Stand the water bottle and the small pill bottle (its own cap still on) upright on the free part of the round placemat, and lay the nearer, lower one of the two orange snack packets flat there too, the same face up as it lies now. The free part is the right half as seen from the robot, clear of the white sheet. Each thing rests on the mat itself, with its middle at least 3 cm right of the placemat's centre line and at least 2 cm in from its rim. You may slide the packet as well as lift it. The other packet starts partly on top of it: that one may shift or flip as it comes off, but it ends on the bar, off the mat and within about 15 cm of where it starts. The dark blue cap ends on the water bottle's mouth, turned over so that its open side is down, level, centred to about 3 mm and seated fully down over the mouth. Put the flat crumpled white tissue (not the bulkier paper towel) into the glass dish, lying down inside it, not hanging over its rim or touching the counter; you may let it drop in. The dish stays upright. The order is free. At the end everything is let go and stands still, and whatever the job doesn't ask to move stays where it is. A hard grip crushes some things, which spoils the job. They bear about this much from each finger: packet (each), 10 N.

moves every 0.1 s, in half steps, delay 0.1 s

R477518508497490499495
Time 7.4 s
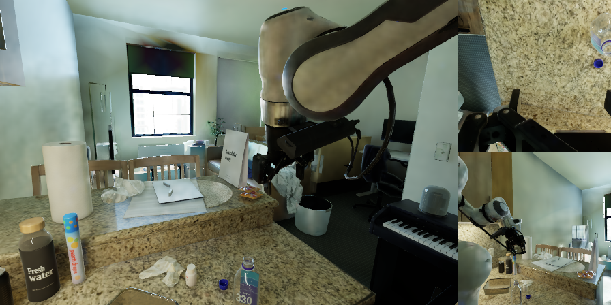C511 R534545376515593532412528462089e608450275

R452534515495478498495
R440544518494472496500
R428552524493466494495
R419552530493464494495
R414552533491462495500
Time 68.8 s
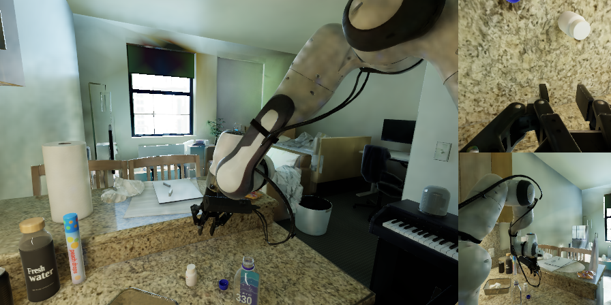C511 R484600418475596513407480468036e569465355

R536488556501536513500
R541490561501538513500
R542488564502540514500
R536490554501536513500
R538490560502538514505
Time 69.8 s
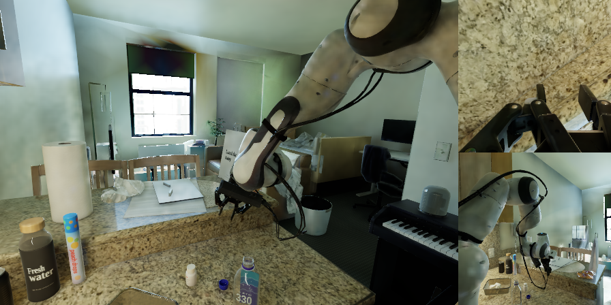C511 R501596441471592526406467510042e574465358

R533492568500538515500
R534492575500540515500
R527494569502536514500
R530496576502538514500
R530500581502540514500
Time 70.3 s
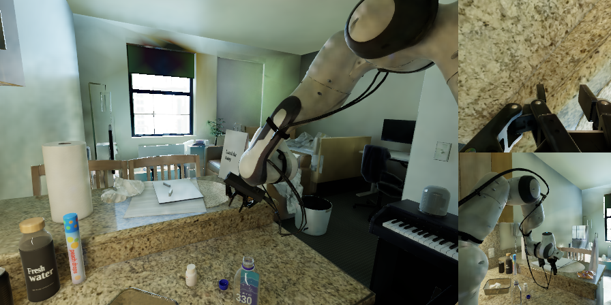C511 R509592452471590533413461530042e576465359

R524504572502534514500
R527504578502536514500
R529504583503540516500
R523504575502536514500
R526504581502538514500
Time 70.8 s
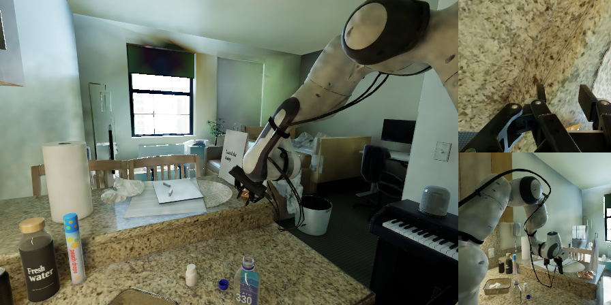C511 R517590464473588540425455548042e576466361

R527504584502540514500
R521506576501534513500
R524506581504536514500
R527506584502540514500
R523506575503534512500
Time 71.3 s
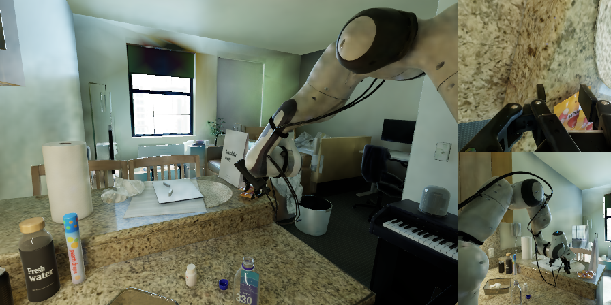C511 R525588476476586546441450563042e576469364

R524506577503536512500
R523506575501536513500
R518508569501530511500
R516510563500526509500
R512512556500524509500
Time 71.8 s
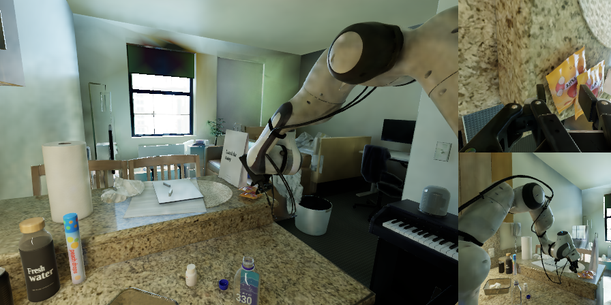C511 R532586487480583551459445573042e574473366

R510512550499522507500
R506514543500518504500
R504514538500516504500
R502514532500514504500
R501514530500512504500
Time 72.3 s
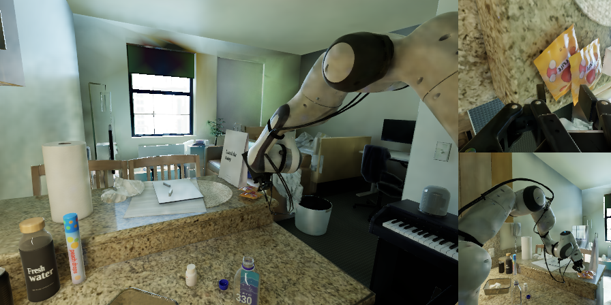C511 R535586494482583554469444577042e572475368

R501514530499512503500
R502514530499512503500
R502514528499512503500
R497514521499508503500
R495516518
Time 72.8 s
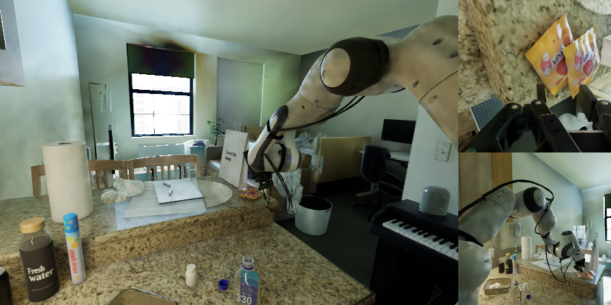C511 R537585497484582555475443578042e571477369

R493516514
R493516514
R492516512
R494516511
R494514511
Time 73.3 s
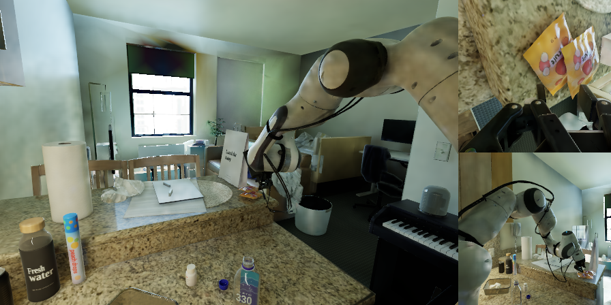C511 R537586498484582554476443579042e571477369

R495510509
R498504505
hold
hold
hold
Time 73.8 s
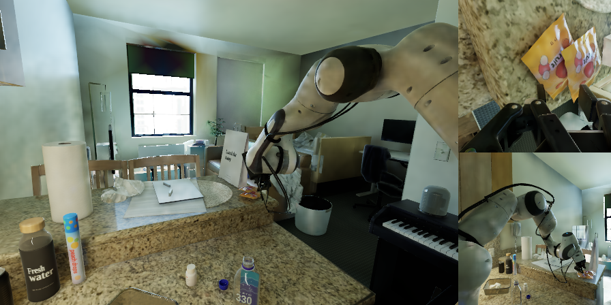C511 R536588499484582555477443579042e570480370

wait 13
R501500497
R501502497
hold
hold
hold
hold
hold
R502524504
R506548508
R507564510
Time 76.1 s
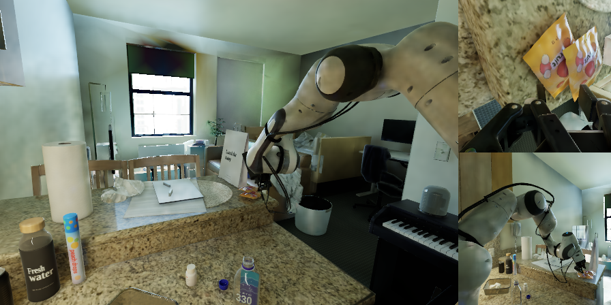C511 R537588498485583554477444579042e570480370

R505574515
R500564524
R493552532507498501500
R489532543507498501500
R486518550507498501500
